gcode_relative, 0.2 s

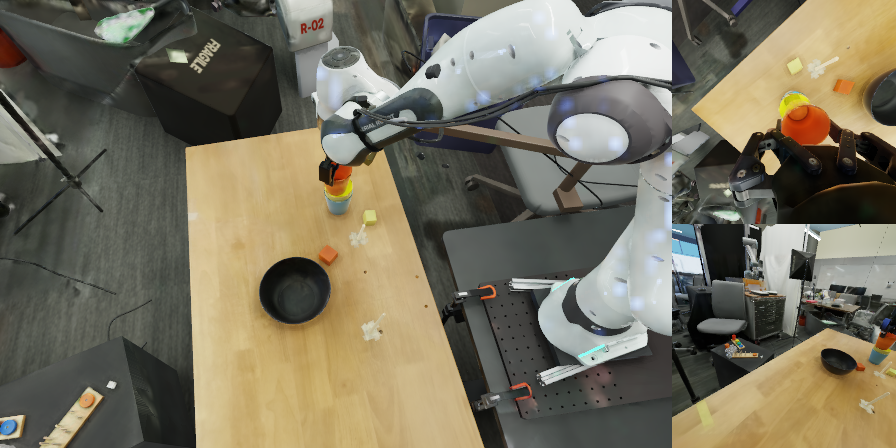R 472 -410 171, 2 -2 -100, 52 86 -1, 78. Camera 546 222 1006, -6 -50 -86, -99 11 0

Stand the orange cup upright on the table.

G91 G1 X7.2 Y28.9 Z7.8 A-0.1 B-0.2 C0.9 S37.7
